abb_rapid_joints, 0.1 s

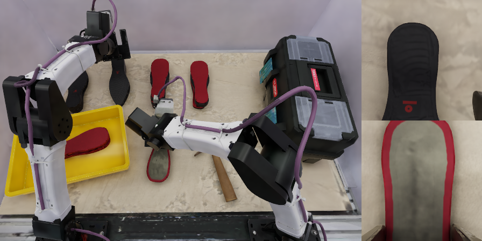R joints 57 123 86 -32 27 55, 294 57 23, 54 2 -84, -5 -100 -5, 52. L joints -8 133 116 -23 -14 -12, 616 253 121, 76 13 -63, 17 -99 0, 89. Camera 0 -7 694, 49 -1 -87, -1 -100 0
T_ROB_R: MoveAbsJ [57.2,123.1,86.5,-32.4,27.3,55.4], vmax, fine, tool0;
T_ROB_R: g_MoveTo 52.1;
T_ROB_L: MoveAbsJ [-8.2,133.0,116.0,-22.8,-13.9,-11.6], vmax, fine, tool0;
T_ROB_L: g_MoveTo 89.2;

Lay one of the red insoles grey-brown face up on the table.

T_ROB_R: MoveAbsJ [57.5,123.4,86.2,-32.6,31.4,54.8], vmax, fine, tool0;
T_ROB_R: g_MoveTo 12.5;
T_ROB_L: MoveAbsJ [-8.3,132.9,116.0,-22.6,-14.1,-11.5], vmax, fine, tool0;
T_ROB_L: g_MoveTo 90.4;
